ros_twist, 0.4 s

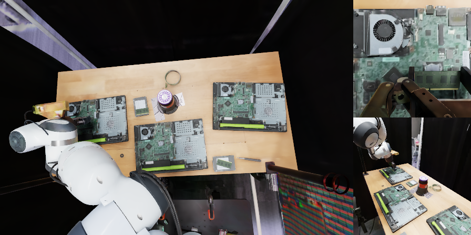R 491 607 49, 36 7 -93, 23 -97 2, 66. Camera 424 58 861, 16 10 -98, 13 -99 -8

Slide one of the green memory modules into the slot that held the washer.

twist: {linear: {x: -0.009, y: -0.003, z: -0.009}, angular: {x: 0.00, y: 0.00, z: 0.00}}
gripper: {position: 0.050}
